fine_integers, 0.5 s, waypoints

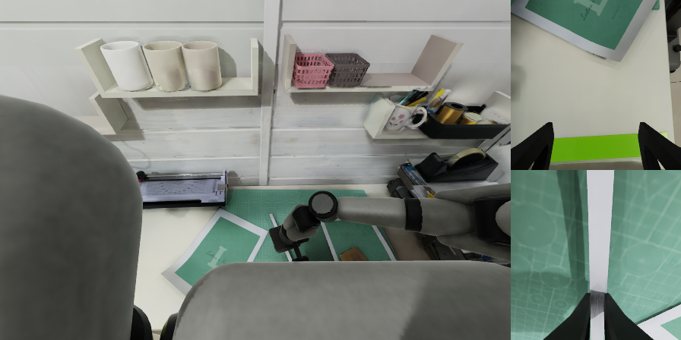R 334 -40 35, 15 2 -99, -30 95 -2, 9. L 298 428 270, -2 -54 -84, -100 2 1, 60. Base. Camera 62 60 656, 70 -1 -71, -1 -100 0
33392,-3959,3458,-4517,29563,3,910,29801,42832,26975,18729,-19104,5340,5969,0,0,0

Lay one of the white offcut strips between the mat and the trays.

35514,-23504,4668,-2533,29629,-4395,0,29809,42836,26962,18735,-19120,5320,6026,0,0,0
